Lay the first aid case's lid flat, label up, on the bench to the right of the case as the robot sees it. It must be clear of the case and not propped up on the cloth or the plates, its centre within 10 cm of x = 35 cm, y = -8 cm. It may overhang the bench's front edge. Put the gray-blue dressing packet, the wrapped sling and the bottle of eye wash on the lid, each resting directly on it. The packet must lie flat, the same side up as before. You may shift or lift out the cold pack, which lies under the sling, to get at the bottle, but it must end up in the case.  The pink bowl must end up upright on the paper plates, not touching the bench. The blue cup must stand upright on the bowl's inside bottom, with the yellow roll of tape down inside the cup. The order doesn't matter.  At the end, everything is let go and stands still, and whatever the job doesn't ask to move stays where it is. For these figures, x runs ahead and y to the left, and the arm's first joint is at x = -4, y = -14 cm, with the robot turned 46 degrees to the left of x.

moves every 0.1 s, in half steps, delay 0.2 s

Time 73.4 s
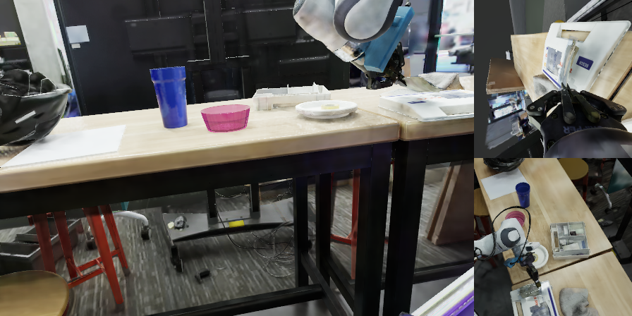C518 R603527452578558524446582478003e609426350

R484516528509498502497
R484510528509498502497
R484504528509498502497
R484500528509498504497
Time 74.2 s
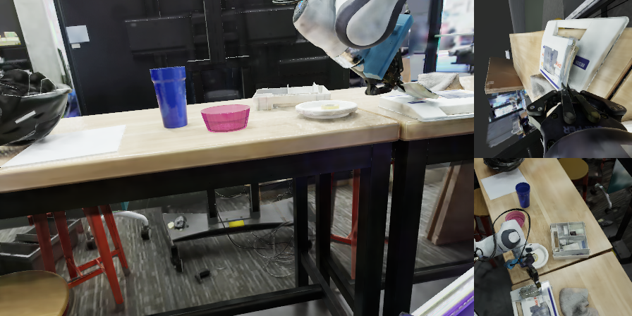C518 R602530452578558526446582479003e608426352

R495498515
R498500509
R501500504
hold
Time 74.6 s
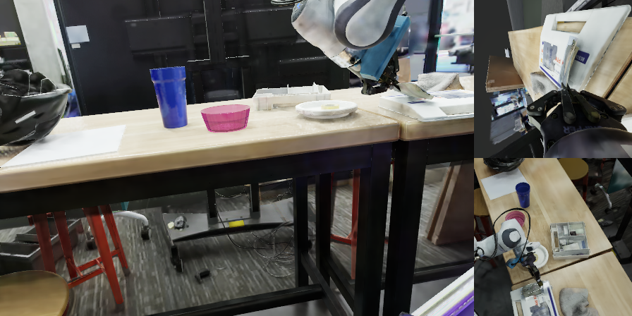C518 R601530455577558528446582481003e607426353

hold
hold
hold
R500498498500500500529
R500498498500500500529
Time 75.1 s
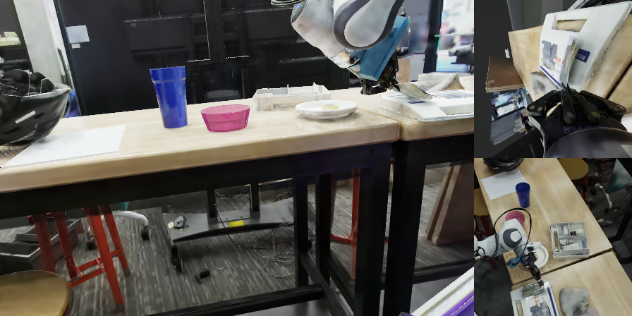C518 R601530455577558528446582481003e607426353

R500498498500500500527
R500498498500500500518
R500498498500500500509
hold
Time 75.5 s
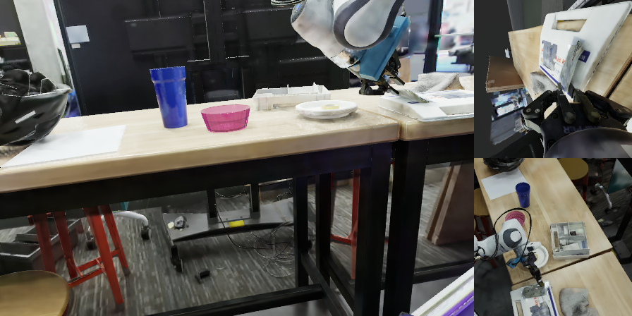C518 R601530455577558528446582481027e607426353

hold
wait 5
R483496496
R462494496
R447480510493492506500
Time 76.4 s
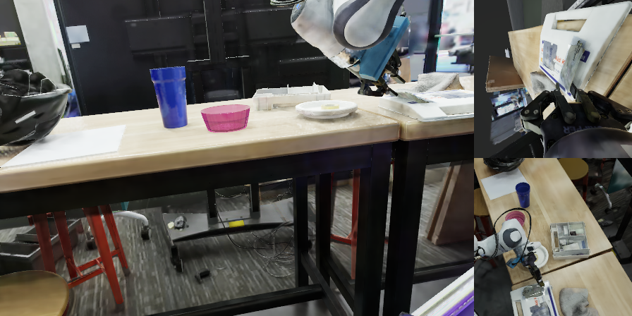C518 R601530455577558528446582481031e607426353

R439470522484484510500
R443462538475476516500
R449458547468468520500
R451460553467464524533
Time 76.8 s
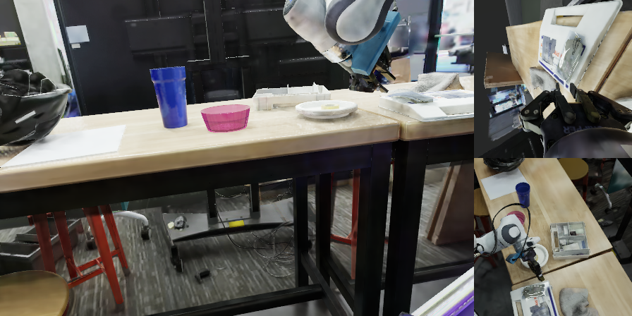C518 R594527458574560531445580477031e607426353

R455466556465462527533
R452476556465460527530
R446484558465460525521
R437496558465458525512
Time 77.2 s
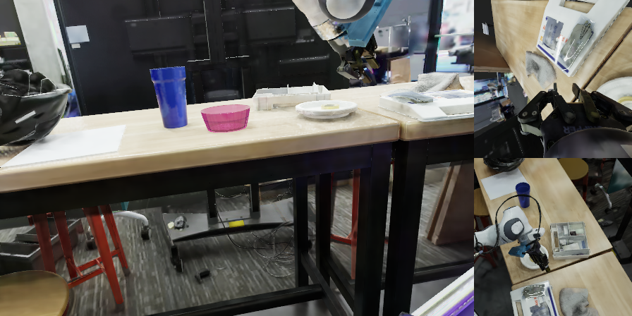C518 R587521465561572533442569456047e609426352

R430504559465458525500
R427514564466458522500
R426518569466458522500
R424520571466458522500
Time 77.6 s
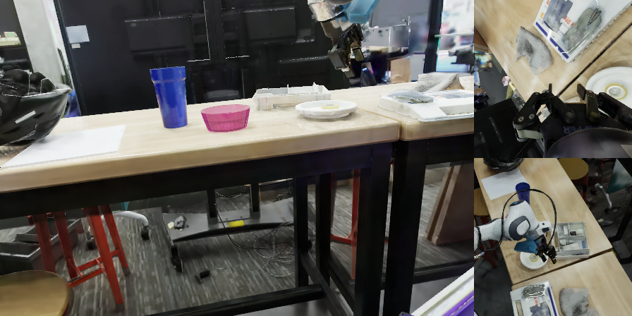C518 R578517472544584531445553435064e609426353

R423520573466458522500
R423518575468458522500
R421518576468458522500
R422518578470458521500
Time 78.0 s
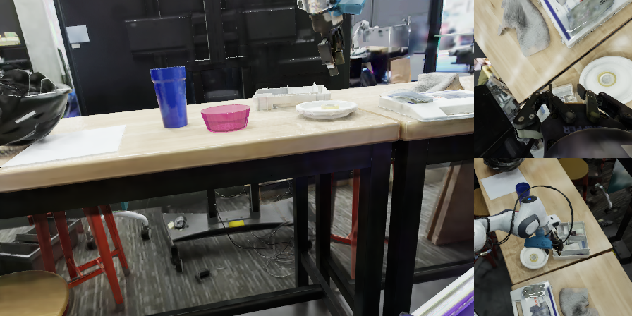C518 R568518479527593524454534418064e604428360

R423518575468458520500
R425528573469462517500
R427534566471466515500
R432540559474470512500
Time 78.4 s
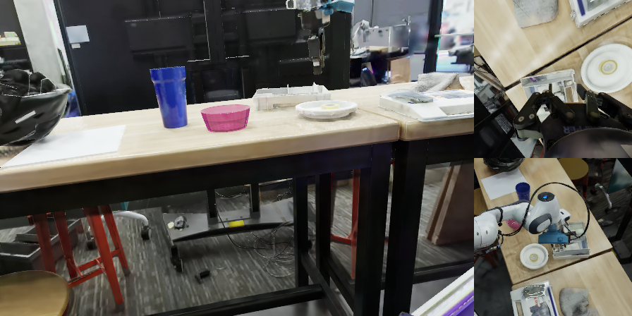C518 R557519488511598515468518407064e598432370

R447536545481478508500
R457536537487484505500
R463536527488488503500
R468534520490490502500
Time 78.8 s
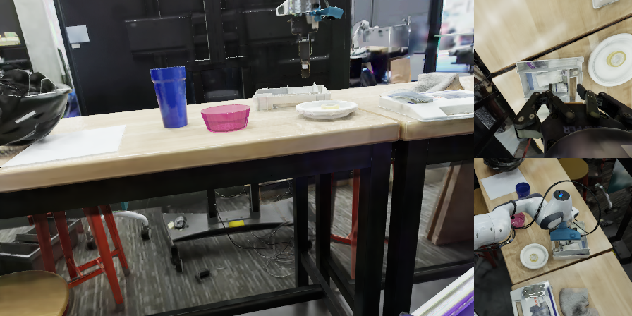C518 R549522496503600506479507403064e592438381

R471532517490490502500
R475530514490492502500
R478528511490492502500
R480526511492492502500
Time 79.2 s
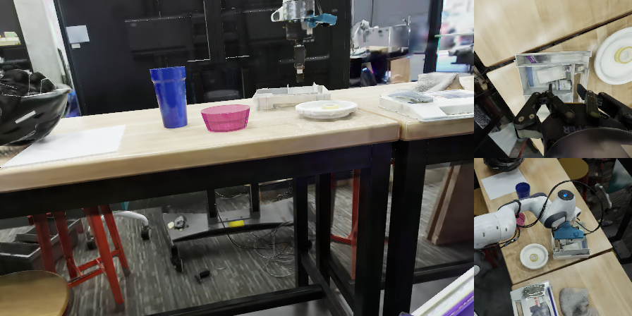C518 R546526499502600504482505402064e590442385

R480526511492494502500
R479526509492494502500
R483522506492494502500
R486518503494494501500
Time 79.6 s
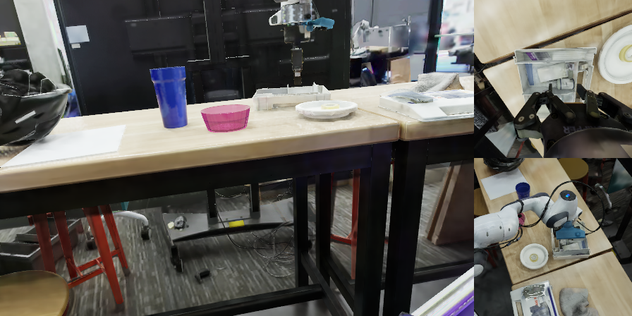C518 R544528500501600503483503401064e589444388

R488516501494496501500
R489512498494496501500
R489512498494496501500
R489512498494496501500
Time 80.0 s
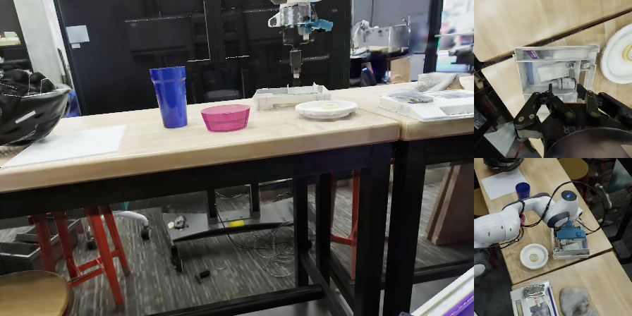C518 R544529501501600503484503401064e588445389

R492512500494496501500
R494510501
R496506501
hold
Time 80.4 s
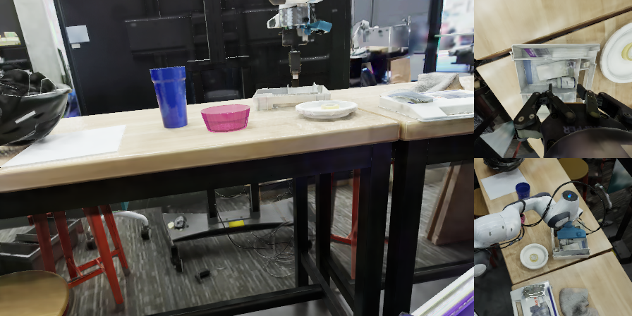C518 R543530501500600500485500401064e587446390

hold
R501496498
hold
hold
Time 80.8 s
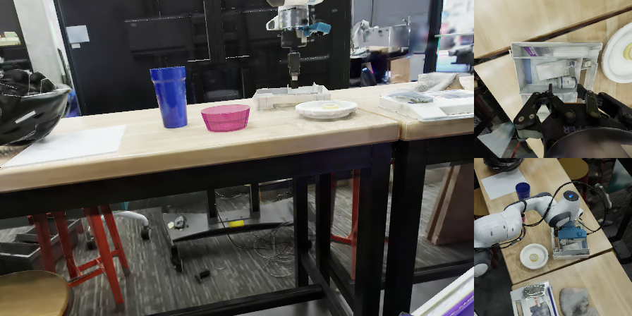C518 R542531501500600500486500401064e587447391

hold
hold
hold
hold
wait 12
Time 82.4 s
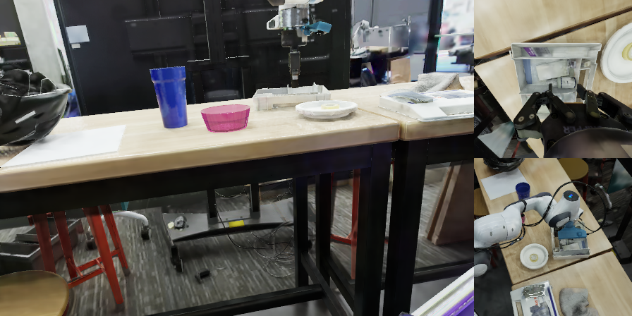C518 R543530501500600500486500401064e587447391

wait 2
R497510503
R494520501
R494526501
R495530505
R496528509
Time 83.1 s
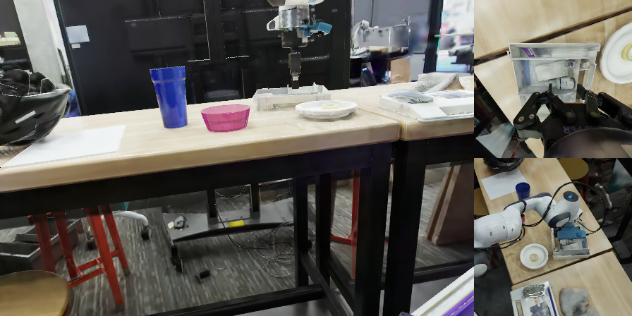C518 R543531500500600499486499401064e587446390

R494526512
R494524512
R493524512
R493524512
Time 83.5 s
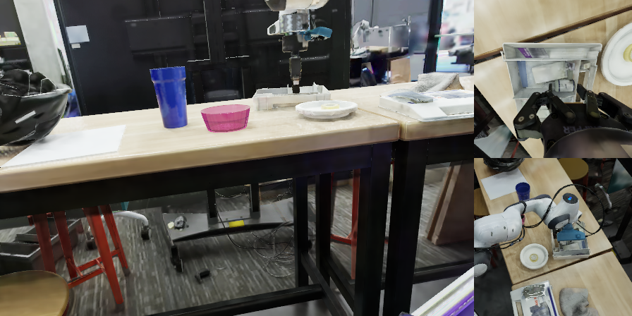C518 R543534499500600498486498401064e587446390

R493526512
R493526516
R494528520
R496528526
R495528532
R496528538
R498528544
R499526549
R498526552
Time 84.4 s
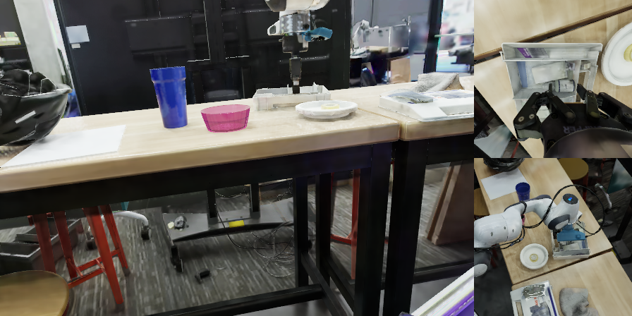C518 R543534499500600498486498401064e587447391

R496516546
R494506536
R491490523
R490476509
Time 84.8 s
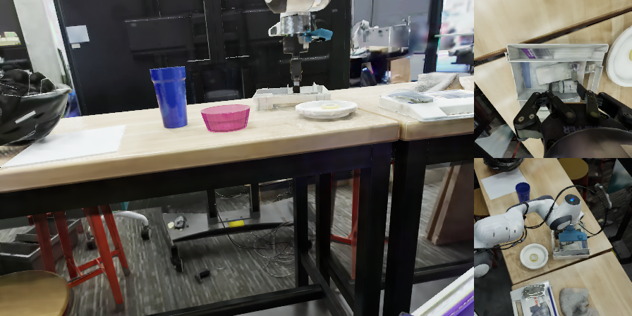C518 R544535502499600499486498401064e587448392

R490472502
R492470494
R495476495
R497486497
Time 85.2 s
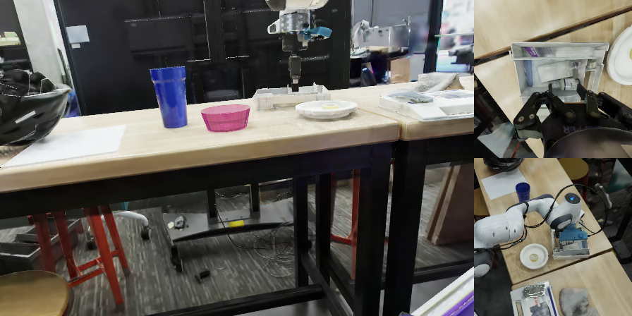C518 R543533503499600500486499401064e587448392

R498494500
hold
hold
hold
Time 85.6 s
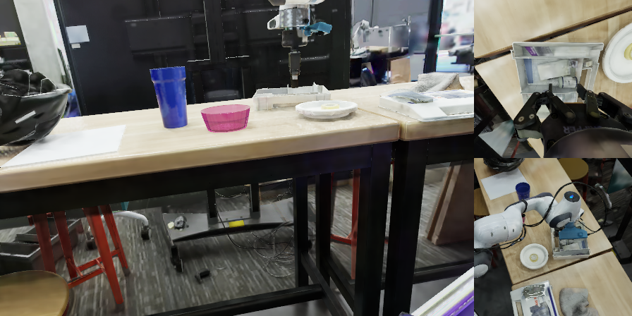C518 R542530502498600500486500401064e588447391

hold
R499500504
R501500506
R502500508
R504500507
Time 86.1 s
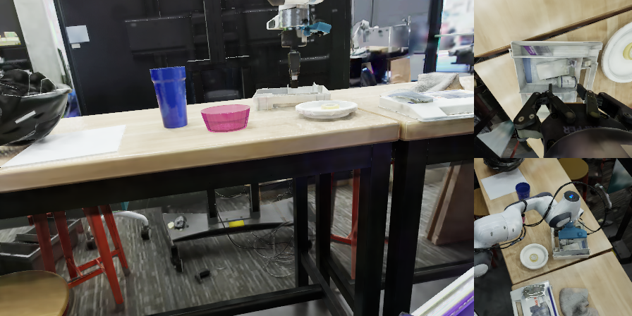C518 R542530501498600499487499401064e587447391

R502502508
R501502506
R499504504
R499504502
